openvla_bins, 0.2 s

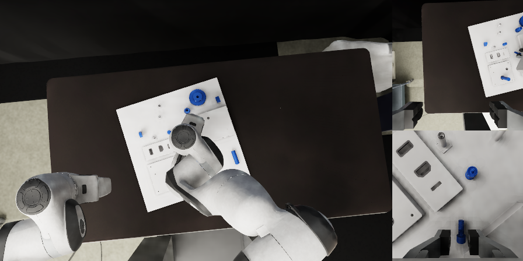R -30 49 1252, 1 11 99, 38 -92 10, 20. L -324 155 982, -2 9 100, 100 -7 2, 78. Camera 1285, 0 -10 -99

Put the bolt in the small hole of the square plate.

128 128 129 128 128 128 65 128 128 128 128 128 128 255
